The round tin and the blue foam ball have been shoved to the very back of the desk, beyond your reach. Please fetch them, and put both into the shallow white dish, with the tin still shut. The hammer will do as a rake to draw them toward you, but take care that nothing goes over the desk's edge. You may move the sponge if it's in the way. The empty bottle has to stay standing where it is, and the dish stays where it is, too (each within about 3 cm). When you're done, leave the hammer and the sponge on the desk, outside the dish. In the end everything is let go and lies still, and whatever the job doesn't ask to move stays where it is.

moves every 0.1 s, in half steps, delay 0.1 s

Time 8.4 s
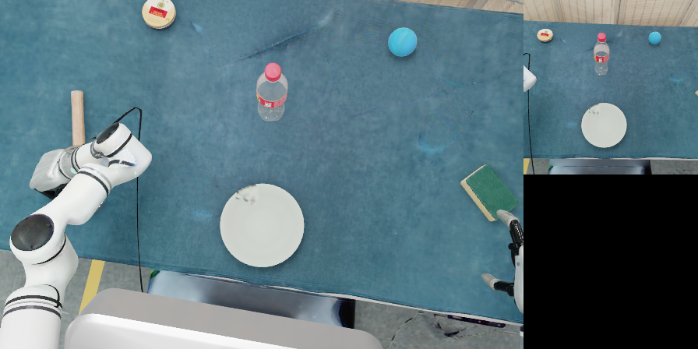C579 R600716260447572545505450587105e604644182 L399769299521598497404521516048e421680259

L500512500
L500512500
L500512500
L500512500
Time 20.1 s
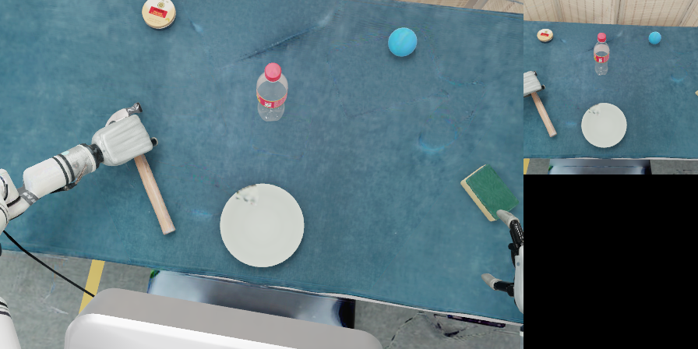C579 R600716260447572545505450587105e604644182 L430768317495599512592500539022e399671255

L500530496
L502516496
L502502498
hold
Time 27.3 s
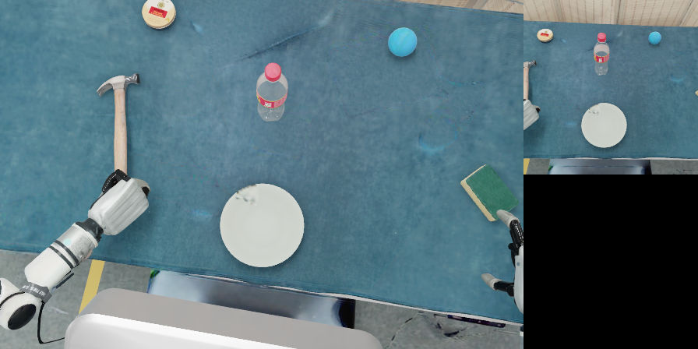C579 R600716260447572545505450587105e604644182 L424754298475581553593506536028e384661245

L457476601501516506490
L466480590501514506490
L471482580501514506490
L487488546502510504490
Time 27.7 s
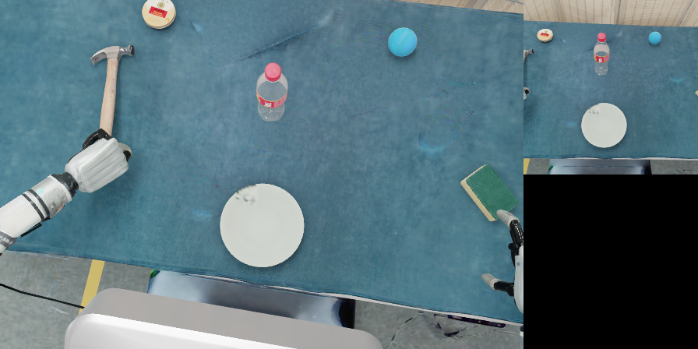C579 R600716260447572545505450587105e604644182 L417750314477582553596508528028e387656250

L500494516504504504490
L508500499
L506500499
L504500500
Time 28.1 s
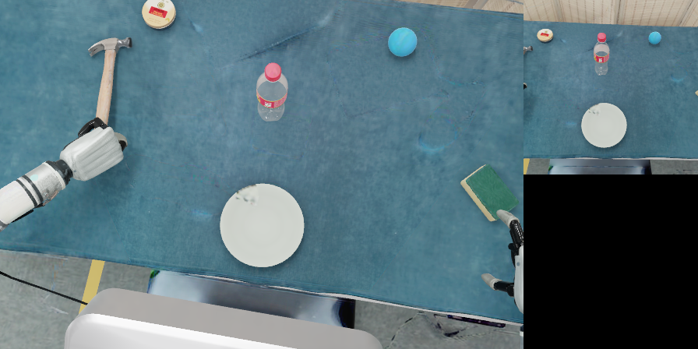C579 R600716260447572545505450587105e604644182 L416749318477581554596509526028e389656252

L504500500
L504500500
hold
L523484544492496499490
L542468586486490498490
L545456610490490501490
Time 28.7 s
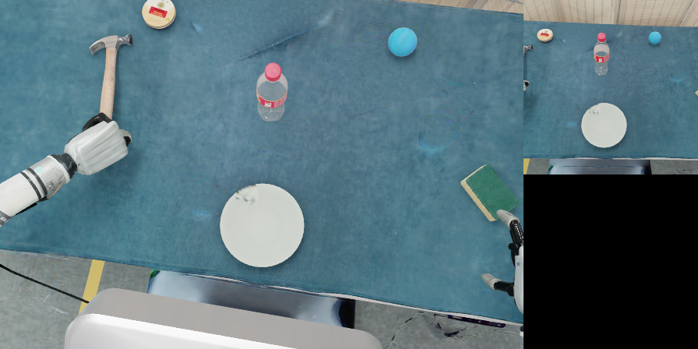C579 R600716260447572545505450587105e604644182 L421747325477585547595509529028e393654255

L542462602492492501490
L538476586496494502490
L536486572498496504490
L532496555
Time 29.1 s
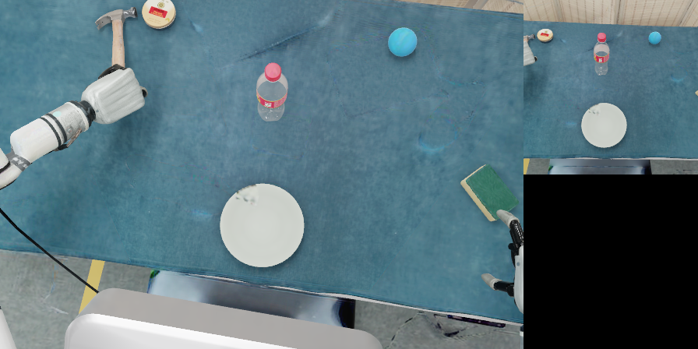C579 R600716260447572545505450587105e604644182 L429742343475588541593511535027e404652262

L531500545
L532502531502502502490
L533502524502504502490
L530502515
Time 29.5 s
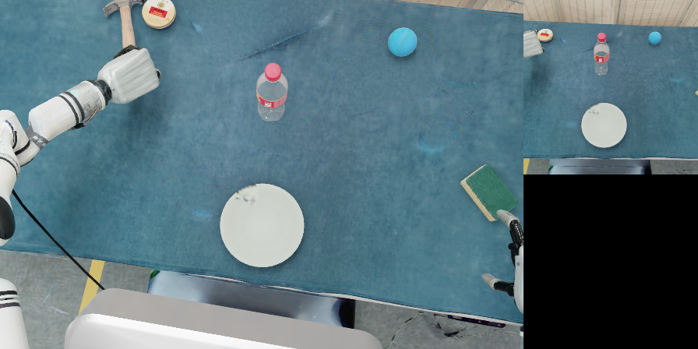C579 R600716260447572545505450587105e604644182 L434741350474587541593511534027e410655264

L527502507500504500490
L523502493
L522500481502504500490
L519498472500504498490
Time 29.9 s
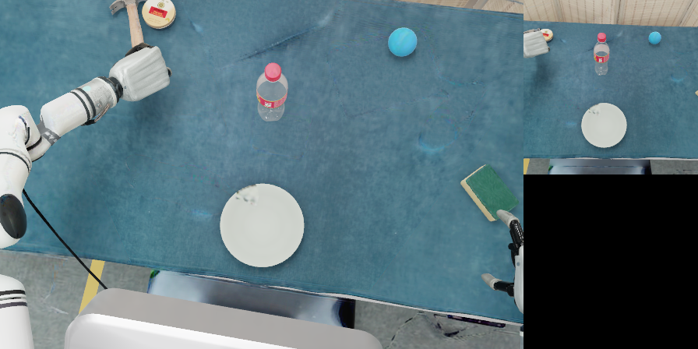C579 R600716260447572545505450587105e604644182 L439742350475587543594512532027e412656264

L515496470498504498490
L506496463500510498490
L499498456500516498490
L486500449500522498490
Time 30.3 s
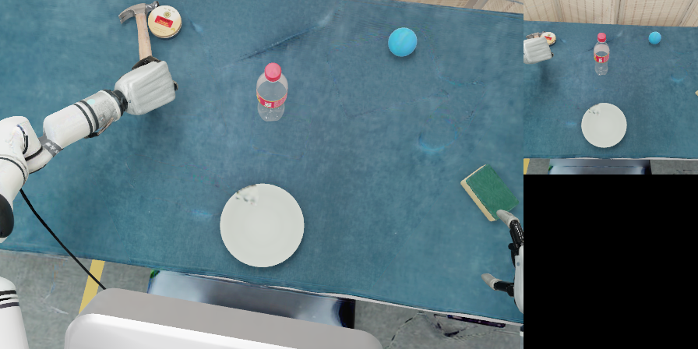C579 R600716260447572545505450587105e604644182 L442742343478587544596511525027e410652264

L476500446500528500490
L470500445500530500490
L470498447500528500490
L470500449500526500490
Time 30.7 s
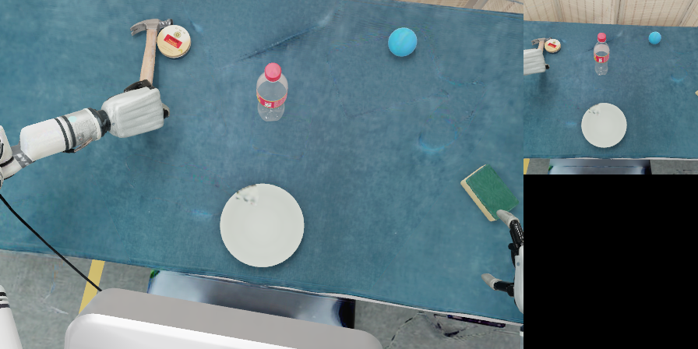C579 R600716260447572545505450587105e604644182 L438741330489587548599511502027e404654262

L470502449500528500490
L472504447500526500490
L474504445500522500490
L475502442500520500490
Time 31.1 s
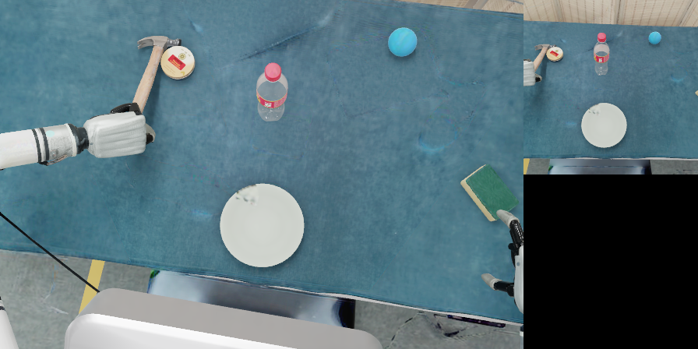C579 R600716260447572545505450587105e604644182 L433741320498587550598511484026e400658259

L475502442500518500490
L473500443498518500490
L472500445498516500490
L474500447500516500490
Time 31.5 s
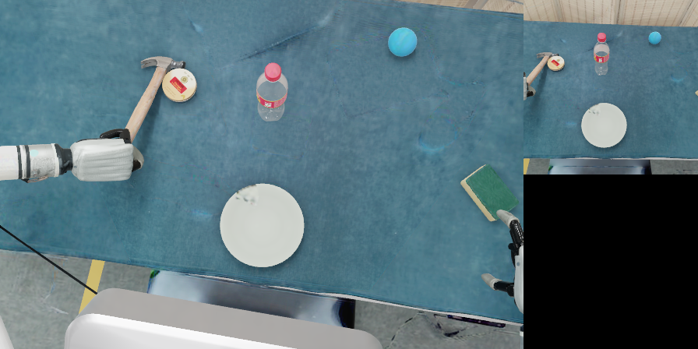C579 R600716260447572545505450587105e604644182 L429742308505587549595511470026e397659257

L474500451500514500490
L477500458498510500490
L482500464498508500490
L485500472500508500490
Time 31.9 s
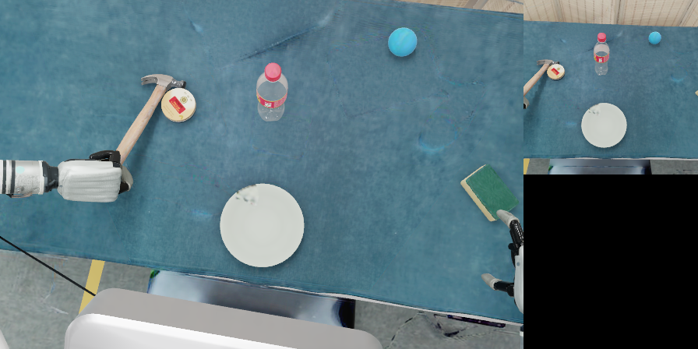C579 R600716260447572545505450587105e604644182 L425741300510587549591511461000e394660255

L485502476500506500500
L486502481500506500500
L500500500500500500500
L500500500500500500500
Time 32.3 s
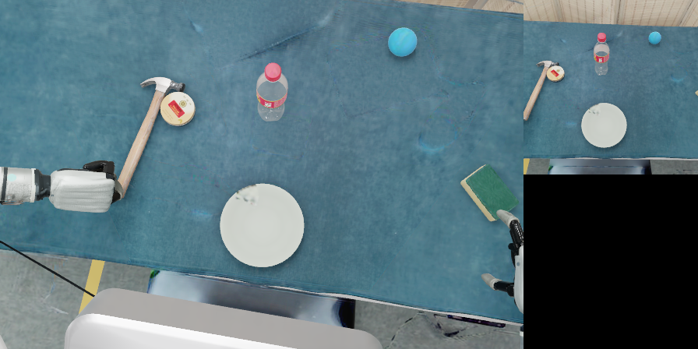C579 R600716260447572545505450587105e604644182 L424742297512587548590511458000e393660254

hold
L496500498
L496502496
L498502496
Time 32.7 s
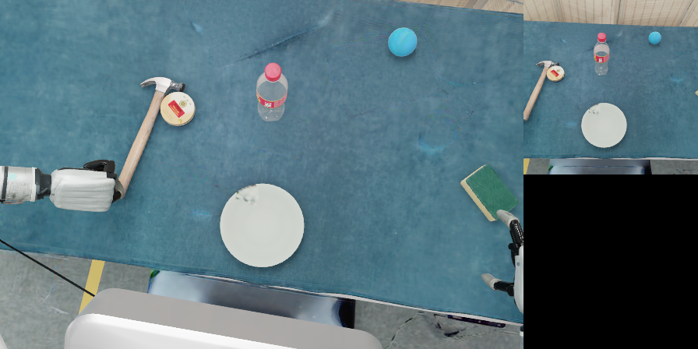C579 R600716260447572545505450587105e604644182 L424741297512587549590511458000e394660255

L498502496
L496502498
hold
hold
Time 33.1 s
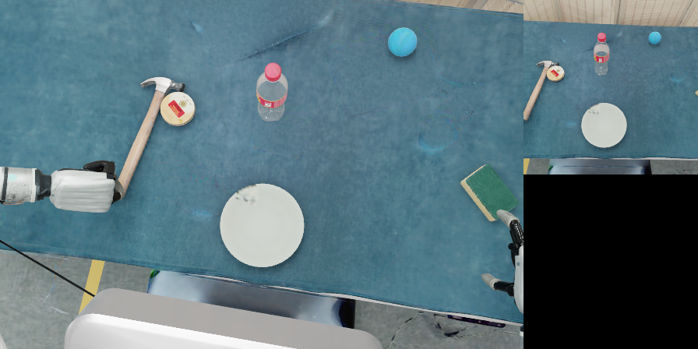C579 R600716260447572545505450587105e604644182 L424741297512587548590511458000e393660255

hold
hold
L517508524491474495540
L532514549483450492540
L543512562481442490540
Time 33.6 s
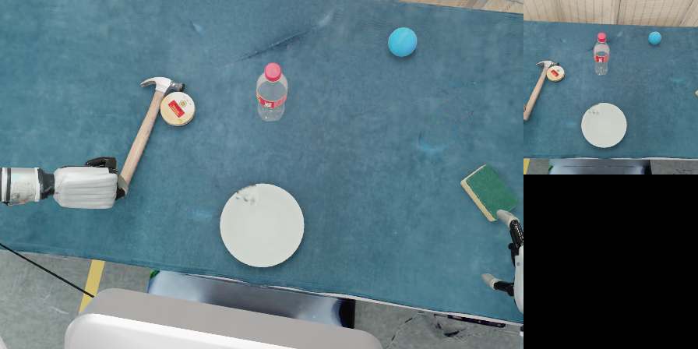C579 R600716260447572545505450587105e604644182 L425743299507589545595508469023e394658255

L543512562481440490540
L543514560481440490540
L543514558479442488539
L545514555479442488525
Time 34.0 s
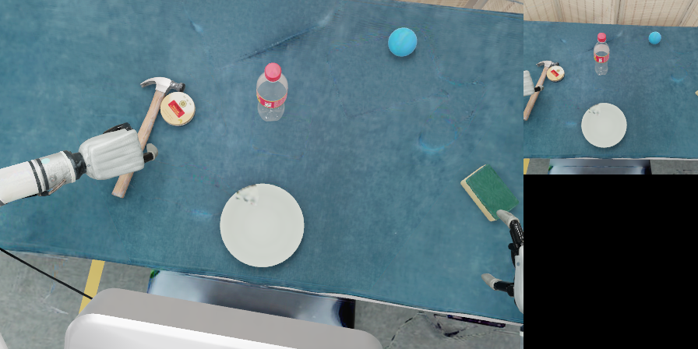C579 R600716260447572545505450587105e604644182 L433746312497595532599499513080e397652258

L545514555481442490511
L547516555481446490500
L548520555481448490500
L552528554481454490500
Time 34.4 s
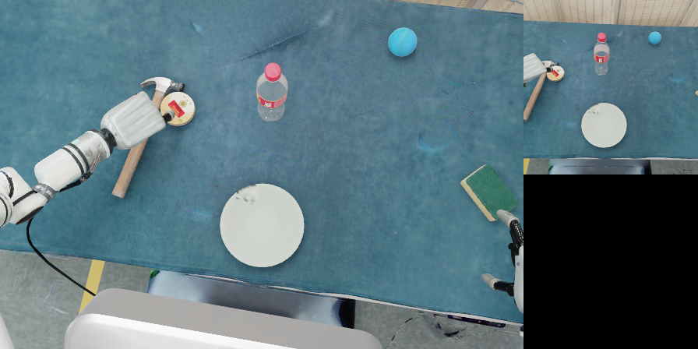C579 R600716260447572545505450587105e604644182 L440749325493598517584497554094e403650261

L556536552483460490500
L552536554487466493500
L554538552487468491500
L538522530491484495500
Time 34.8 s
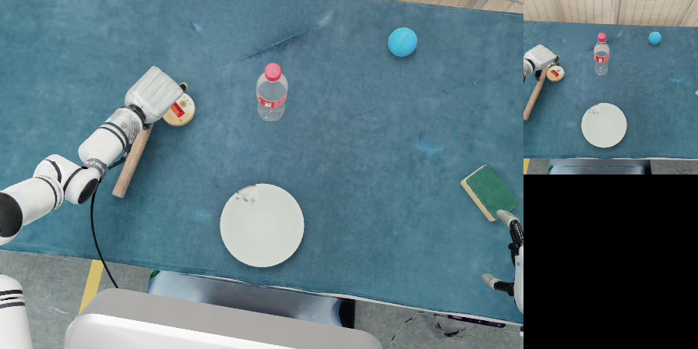C579 R600716260447572545505450587105e604644182 L448756337496600504563499577094e413655265

L521508506
L506500499
L504500500
L506500499
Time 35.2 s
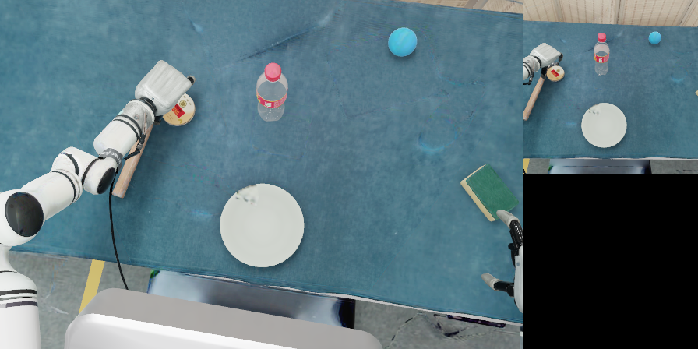C579 R600716260447572545505450587105e604644182 L451758340497600501560501580094e417658265

L506498499
L504498500
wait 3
L502506502502504500500
L504512502502508500500
